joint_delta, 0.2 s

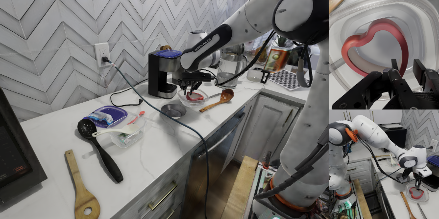R joints -21 9 -6 -119 -7 139 30, 544 -301 57, 10 -17 -98, 80 59 -2, 29. Camera 157 495 478, 48 -70 -53, -80 -59 5

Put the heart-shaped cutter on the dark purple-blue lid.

R496500502477508530481499
